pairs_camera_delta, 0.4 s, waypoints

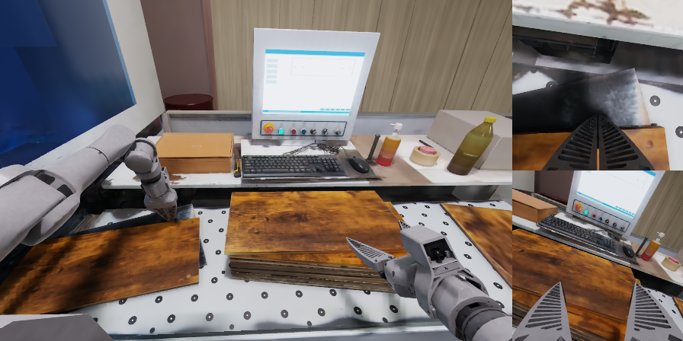R 291 155 503, 2 -16 99, 94 -34 -7, 119. L -338 192 824, -3 71 70, 98 -10 15, 0. Base. Camera 615, 0 -85 -52

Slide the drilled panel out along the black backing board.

R: position x=+0 y=+0 z=+0 rotation rx=-0.1 ry=+0.0 rz=+0.0 grip=-1 | L: position x=-2 y=+0 z=-6 rotation rx=-0.7 ry=+0.4 rz=+0.5 | base forward=+0 left=+0 turn_left=+0.0
